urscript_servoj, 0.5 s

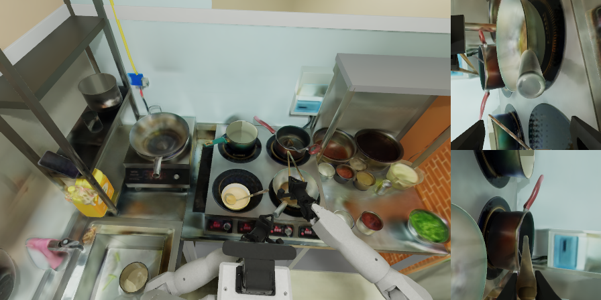R joints -29 -63 41 121 23 -31 18, 632 -215 209, 92 27 -27, 28 1 96, 14. L joints 15 24 -54 -133 -73 33 54, 426 -110 154, 74 -54 -40, -38 15 -91, 65. Camera -42 76 1209, 64 3 -77, 7 -100 2
servoj([-0.4995, -1.1056, 0.7096, 2.1061, 0.3970, -0.5376, 0.3168]) # right
rq_move(215) # right
servoj([0.2686, 0.4168, -0.9353, -2.3151, -1.2791, 0.5708, 0.9491]) # left
rq_move(70) # left

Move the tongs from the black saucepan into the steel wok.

servoj([-0.2886, -1.3565, 0.6332, 2.2036, 0.2335, -0.3792, 0.1357]) # right
rq_move(255) # right
rq_move(67) # left
